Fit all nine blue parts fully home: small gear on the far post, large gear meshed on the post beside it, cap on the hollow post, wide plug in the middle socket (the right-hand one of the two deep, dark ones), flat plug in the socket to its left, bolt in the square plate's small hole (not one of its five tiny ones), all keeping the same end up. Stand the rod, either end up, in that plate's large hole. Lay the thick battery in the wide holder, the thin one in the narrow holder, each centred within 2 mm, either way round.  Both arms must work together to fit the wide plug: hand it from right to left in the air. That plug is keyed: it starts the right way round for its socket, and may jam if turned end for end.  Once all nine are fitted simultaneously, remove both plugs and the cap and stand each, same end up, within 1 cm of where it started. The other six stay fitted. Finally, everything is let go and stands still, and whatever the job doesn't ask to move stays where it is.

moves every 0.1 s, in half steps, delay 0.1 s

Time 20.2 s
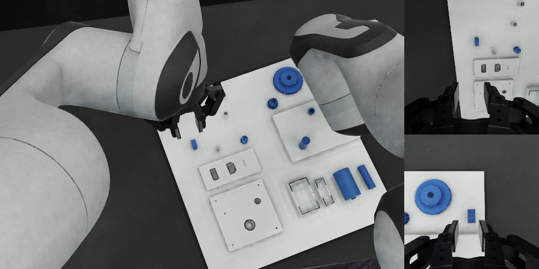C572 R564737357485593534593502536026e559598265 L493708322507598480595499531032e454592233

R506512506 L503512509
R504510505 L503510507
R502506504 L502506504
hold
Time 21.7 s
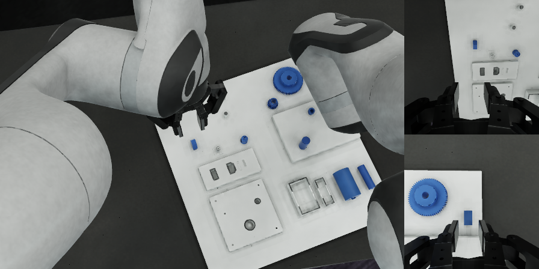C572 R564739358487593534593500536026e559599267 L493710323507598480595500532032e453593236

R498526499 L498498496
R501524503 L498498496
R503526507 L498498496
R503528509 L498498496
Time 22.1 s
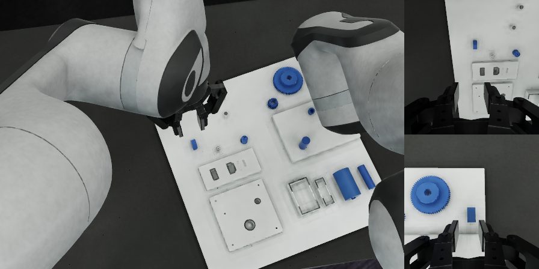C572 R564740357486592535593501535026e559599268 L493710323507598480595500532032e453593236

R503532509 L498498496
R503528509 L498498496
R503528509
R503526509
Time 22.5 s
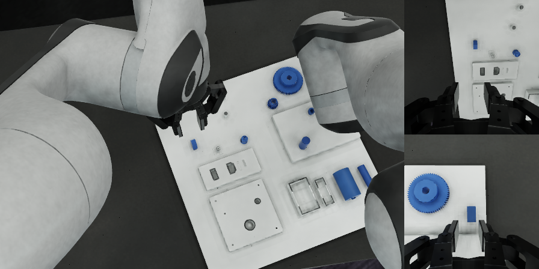C572 R564743357486592535594501535026e559601269 L493710323507598480595500532032e453592235

R503524509
R503522509
R503518509
R503514509
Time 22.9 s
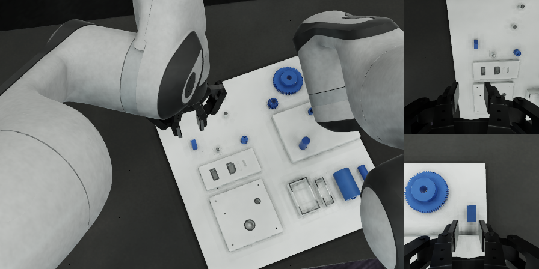C572 R564745357486592535594501535026e558602271 L493709323507598480595500532032e454592235

R503512509
R503512509
R503512509
R503512507
R501510506
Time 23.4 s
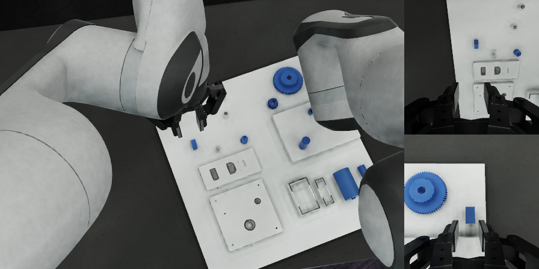C572 R564745357486593535594501535026e558602272 L493709323507598480595500532032e454592235

R501506503
hold
hold
R500496500
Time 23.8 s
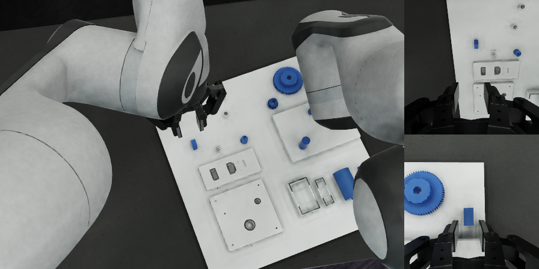C572 R564747358487593535594500535026e558604273 L493709323507598480595500532032e454592235

R500496500
R499496497
R499496497
R499496497
R499496497
R499496497
R499496497
R499496497500500500475
R499496497500500500475
R499496497500500500478
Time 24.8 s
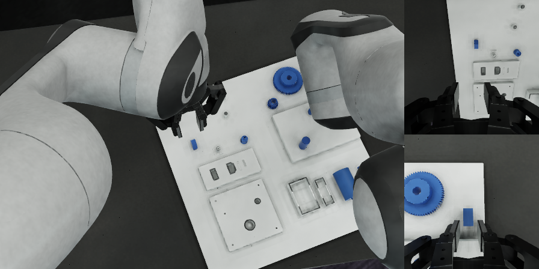C572 R564747358487593535594500535011e558604273 L493709323507598480595500532032e454592235

R499496497500500500489
R499496497500500500489
R499496497500500500489
R498496499
R499498497
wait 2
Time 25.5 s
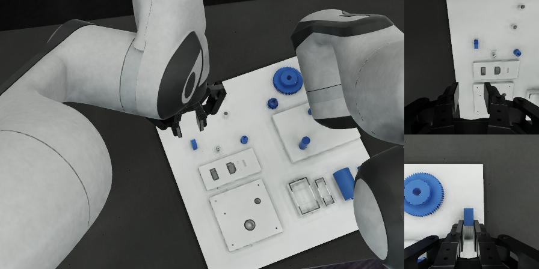C572 R564746358487593535594500535011e558603273 L493709323507598480595500532031e454592235

hold
hold
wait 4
R499486502 L517506511495488497500
R499472502 L532512521491474492500
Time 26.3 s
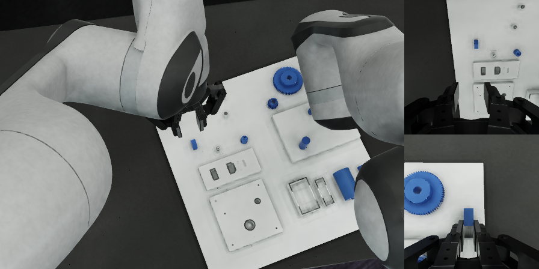C572 R564746358487593535594500535011e558603272 L493709323507598480595500532031e453592235

R492444497500494500490 L545518530489464488500
R487422491499490502490 L554524538486460486500
R487432487501492503490 L544526532488470489500
R468438472499480504490 L547528534486470488500
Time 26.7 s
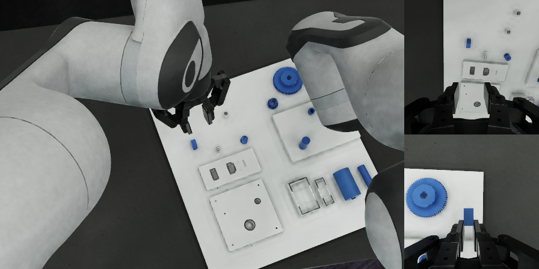C572 R563738359487593536592498539011e559599267 L498711326515596478587498549031e453595239

R454452460497468505490 L552526534487466487500
R443466455495458504490 L557524538486460486500
R439476455495454504490 L559526542486458486500
R439486455496450502490 L559528544486456486500
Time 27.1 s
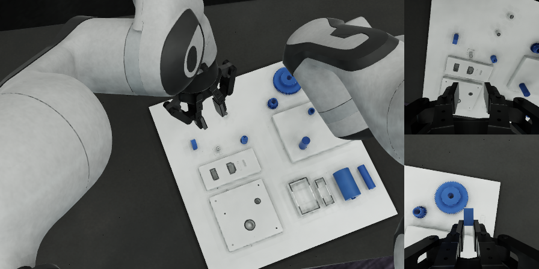C572 R556731354480592532583499556011e562594259 L504713330525594475577497564031e452598246

R441492456497448501490 L562530548488456485500
R439496457497446501490 L561532550488456485500
R438496459497446501490 L561532550488456485500
R458498470497462501490 L546526540492468490500
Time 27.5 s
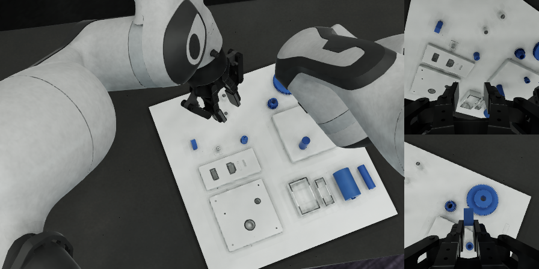C572 R546730348472593525566499576011e563592255 L512716335536590476560497580031e451602251

R461498472497464501490 L542524538494470491500
R464498474498466499490 L541520537494472491500
R464498474497466501490 L539518535494472491500
R473498480499476502490 L531516530497480493500
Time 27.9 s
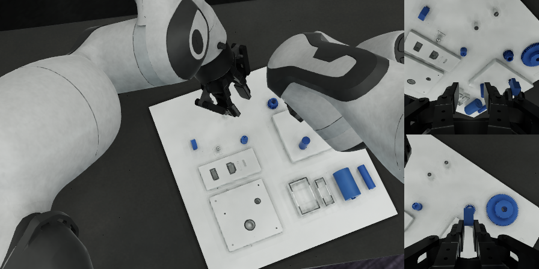C572 R541730345469593520552499585011e563591254 L517718338543587477549499587031e451605255

R476498482499478502490 L527518528497482493500
R481498482497480501490 L526516527499482494500
R482500483497480501490 L524516525498482496500
R481498485497480501490 L525516524498484496500
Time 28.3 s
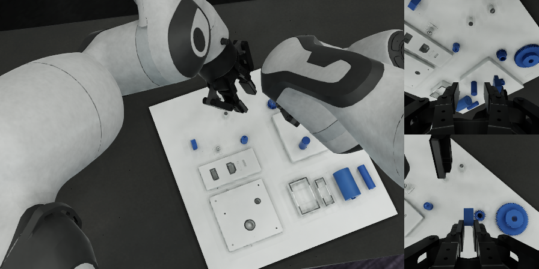C572 R538729343467593518545499589011e563591253 L519719340547586478543499590031e452607256

R481500485497482501490 L525516524498484496500
R481500485497482501490 L525516524499484494500
R483500486497484501490 L522516524499486494500
R491500489497488501490 L517514521501490496500
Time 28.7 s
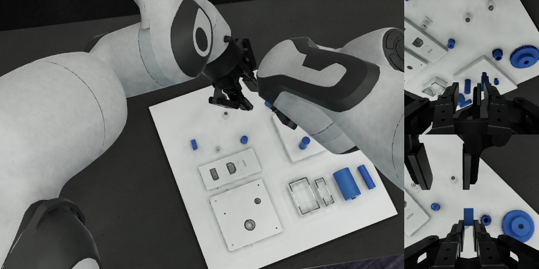C572 R535729342466593515538499593011e563591252 L521719342549585480537501593031e452607257

R496498492497492501490 L514514519501492498500
R499500494497494501490 L513512516501494498500
R499500494 L512510515
R499500494 L510510514
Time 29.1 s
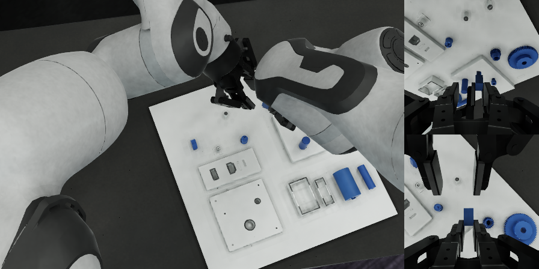C572 R534729341466593514535499594011e563591252 L522720342550584480535501594031e452608258

R499500494 L510510514
L509510511
L507508507
R504500501 L504504505
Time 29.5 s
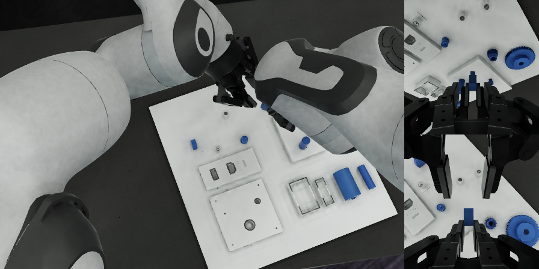C572 R534729340465593513534500594011e563591252 L523721344551584481534500594031e452609259

R503500502
hold
L498496499
L499496497
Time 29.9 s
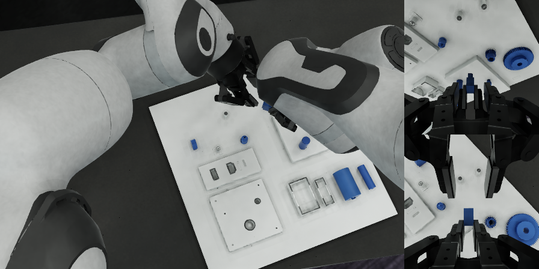C572 R534729340465593512534500594011e563591252 L523721344551584482533500594031e453610259

L498498496
L498498496
L498498496
L498498496
L498498496
L498498496
L498498496
L504506493
L509514489
L511516491
L513520492
L513522494
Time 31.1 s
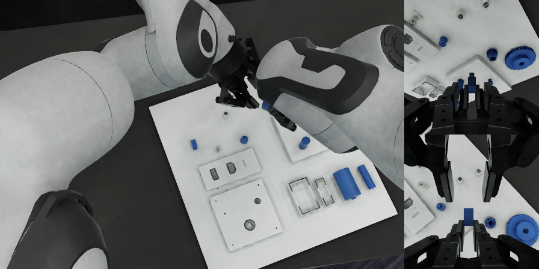C572 R534729340465593512533500594011e563591252 L524722343551584481534501594031e453610260

L511520498
L510522499
L512524501
L509522501
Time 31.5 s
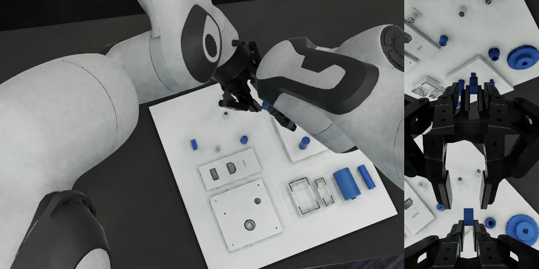C572 R534729340465593512533500594011e563591252 L525723342551584481534501594031e453610260

L512524501
L512524501
L511520502
L508518503
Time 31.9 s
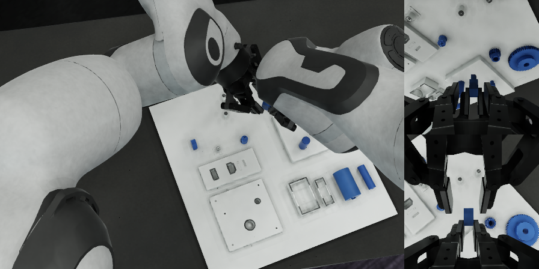C572 R534729340465593512533500594011e563591252 L526725342551584481534501594031e454611260

L505514503
L505512503
L503510502
L503510502
L503510502
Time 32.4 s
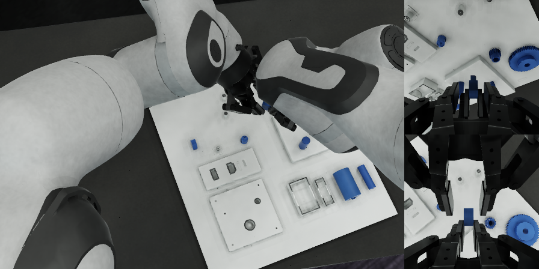C572 R534729340465593512533500594011e563591252 L527726342551584481533500594031e454611261

L502508501
L502504501
hold
hold
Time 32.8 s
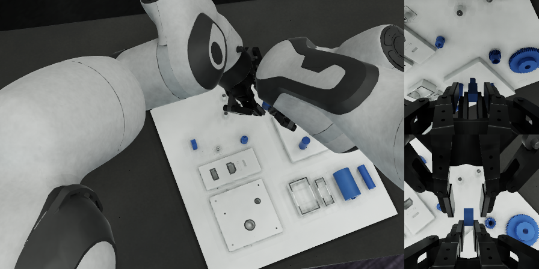C572 R534729340465593512533500594011e563591252 L527727342551584482533500594031e454612261

hold
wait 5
L499498502501500498469
L500498500500500500469
L498500499500500500469
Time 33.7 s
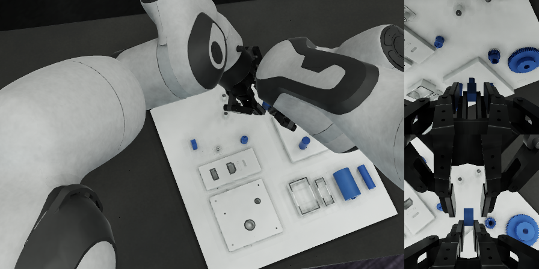C572 R534729340465593512533500594011e563591252 L527727342551584482533500594023e454612261

L498500499500500500484
L498500499500500500489
L498500499500500500489
L498500499500500500489
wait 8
R503500499500500500521
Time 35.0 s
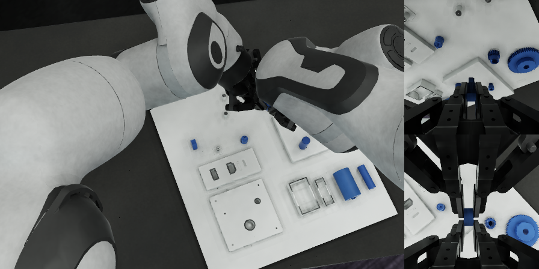C572 R534729340465593512533500594011e563591252 L527727343552584482533500595011e454612261

R503500499500500500521
R503500499500500500521
R500500500502500501511
hold
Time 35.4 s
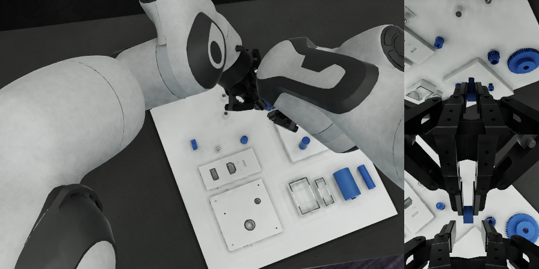C572 R534729340465593512534500594032e563591252 L527727343551584482532500595011e454612261

hold
hold
hold
hold
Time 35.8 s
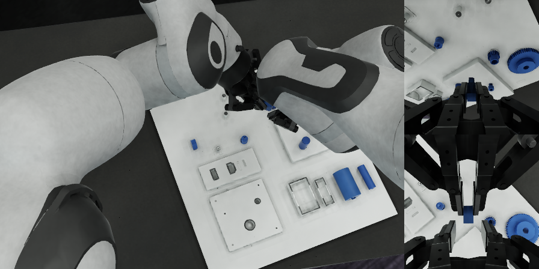C572 R534729340465593512533500594032e563591252 L527727343551584482533500595011e454612261

hold
hold
R507482497
R513466494
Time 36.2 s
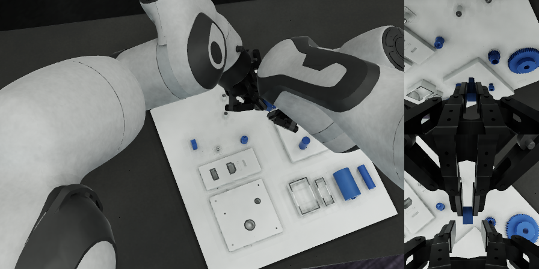C572 R534729340465593512533500594032e563591252 L527727342551584482533500594011e454612261

R527452489499504497500
R537438484498508496500
R548442472492520494500 L483498496500508500490
R551452459487530494500 L466500494500514500490
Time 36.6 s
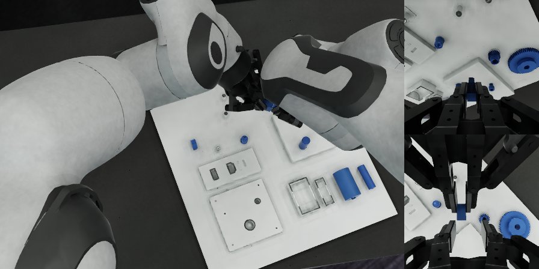C572 R538725342468594514536499593032e565589249 L527727342551584482533500594011e454612261

R551468452486538493500 L457502478500528500490
R550482449485540490500 L454506465499538502490
R551490452483540489500 L456508454499546502490
R550492457486542488500 L459512449499550504490
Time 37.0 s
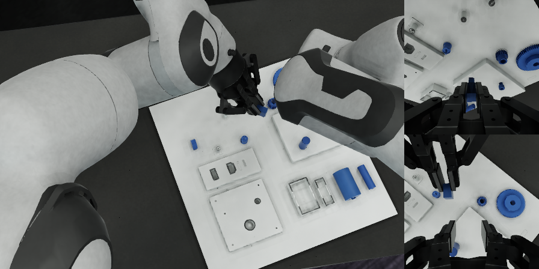C572 R544722338474596512553503585032e569588244 L523728338550583474548498588011e453612261

R551492459487542487500 L463512447501552506490
R552492462487542487500 L463512447501552506490
R550492461487542487500 L463512447500552507490
R548492460487544487500 L463512447500552507490
